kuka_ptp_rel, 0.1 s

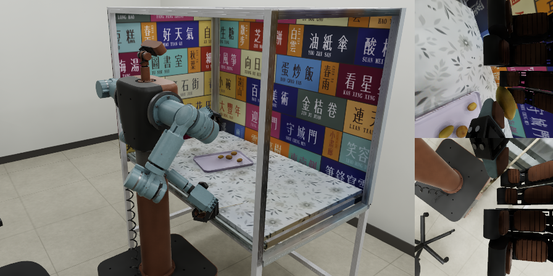R joints 52 -91 26 95 -85 -109 -67, 71 -326 -8, -18 42 -89, -11 89 44, 3, tips -71 -84 96, -68 -96 101, -43 -99 94, -14 -82 62, 5 -92 52. L joints -89 -100 -89 81 -140 -41 -22, 536 184 173, 48 -13 -87, 87 0 49, 13, tips -69 84 97, -73 117 109, -43 108 98, -12 83 62, 8 92 53. Camera -723 -1440 851, 56 76 -34, 81 -59 0

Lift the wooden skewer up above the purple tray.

R: PTP_REL {A1 -0.42, A2 2.46, A3 -0.60, A4 1.11, A5 -0.07, A6 1.78, A7 -0.22}
R: GRIP(1.7)
L: GRIP(11.4)
